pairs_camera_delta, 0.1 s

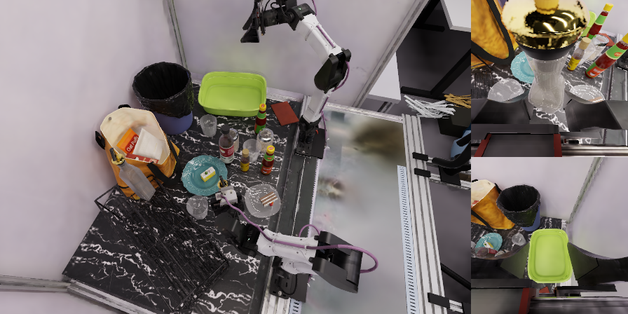R 37 -522 978, -96 5 28, 11 -85 52, 86. L -37 147 882, -21 -70 68, 97 -23 6, 56. Camera 972, 0 -52 -86

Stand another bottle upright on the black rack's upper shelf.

R: position x=+0 y=+0 z=+0 | L: position x=-3 y=-29 z=-44 rotation rx=+1.0 ry=-1.9 rz=+1.7 grip=-41
